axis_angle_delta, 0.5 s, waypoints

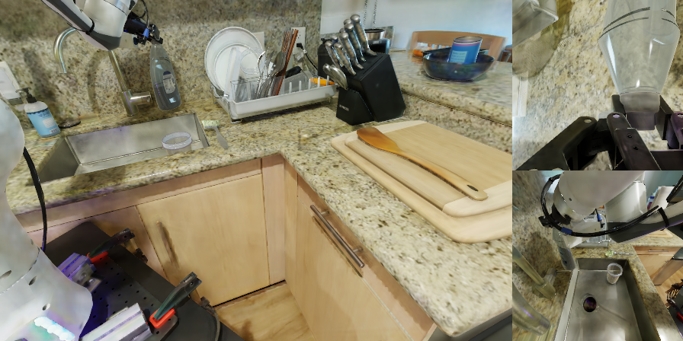R 712 508 436, 83 19 -53, -22 97 1, 31. Camera 44 -436 522, 66 51 -55, 57 -82 -7

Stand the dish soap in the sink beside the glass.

position: -2.3 -2.5 2.2; rotation: -0.60 0.66 -0.45 0.9; gripper: 0.0
